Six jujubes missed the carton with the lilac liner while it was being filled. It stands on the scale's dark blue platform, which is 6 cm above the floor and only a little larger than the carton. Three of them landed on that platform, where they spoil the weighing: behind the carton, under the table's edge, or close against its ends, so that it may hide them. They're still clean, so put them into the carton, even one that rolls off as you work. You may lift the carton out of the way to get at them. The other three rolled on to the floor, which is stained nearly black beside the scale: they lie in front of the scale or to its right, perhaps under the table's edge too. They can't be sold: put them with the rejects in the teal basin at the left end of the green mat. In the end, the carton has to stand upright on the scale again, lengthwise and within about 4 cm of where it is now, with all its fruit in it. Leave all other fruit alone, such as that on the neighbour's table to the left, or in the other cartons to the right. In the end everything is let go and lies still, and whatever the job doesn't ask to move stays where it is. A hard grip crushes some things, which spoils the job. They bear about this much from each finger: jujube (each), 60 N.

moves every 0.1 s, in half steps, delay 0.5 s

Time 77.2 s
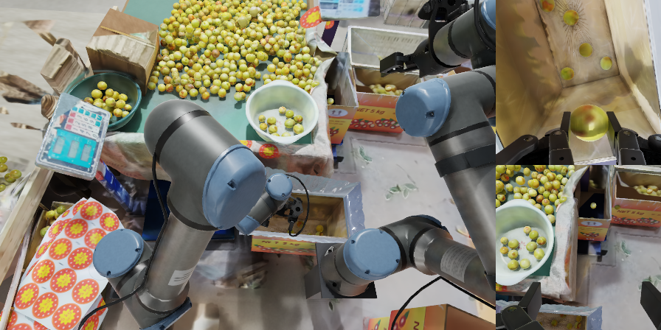C560 R597632388500586551600500500088 L528769349496599509470508405035

L521618483499474518490
L510576488499484512490
L500534492500492506490
L497508495
L497502497
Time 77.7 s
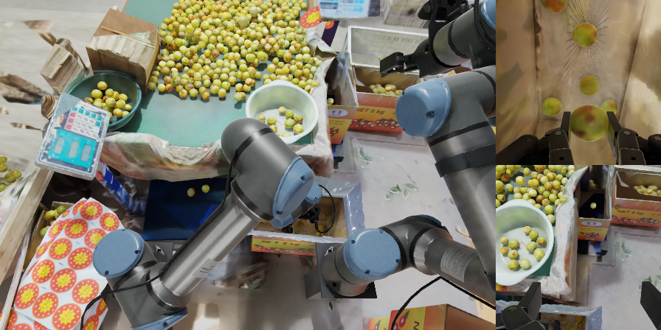C560 R597632388500586551600500500088 L543807351477597497503498400035

hold
hold
L498508499
L498514499
L500518500
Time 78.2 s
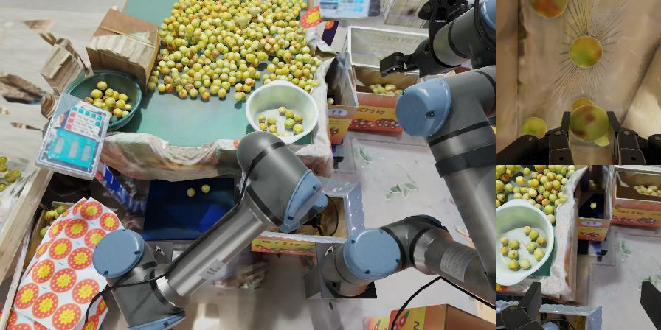C560 R597632388500586551600500500088 L546819349471596494513498401035

L500516500
L500514500
L500512500
L500512500
L500512500
L498510499
L500508500
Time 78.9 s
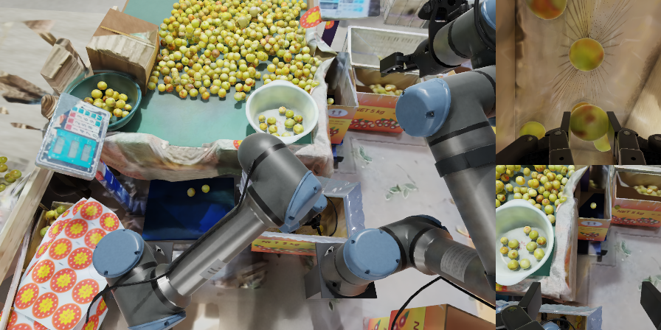C560 R597632388500586551600500500088 L545822349471596494513498401035

L500508500
L500508500
L498508499
L498508499
L500508500
